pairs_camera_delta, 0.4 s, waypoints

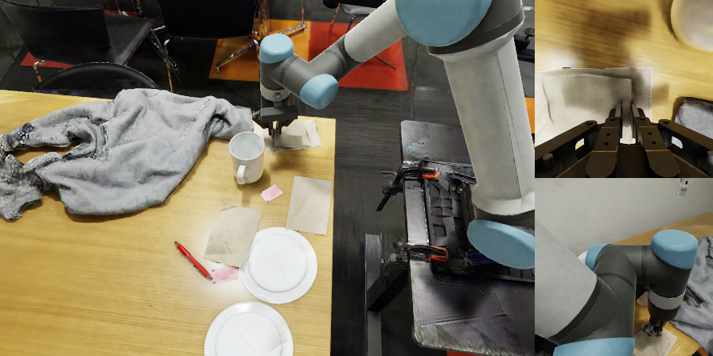R 21 -137 1079, 1 53 85, -99 11 -6, 9. Camera 878, 0 -53 -85

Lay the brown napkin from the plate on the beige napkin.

position x=-1 y=-19 z=-39 grip=+21
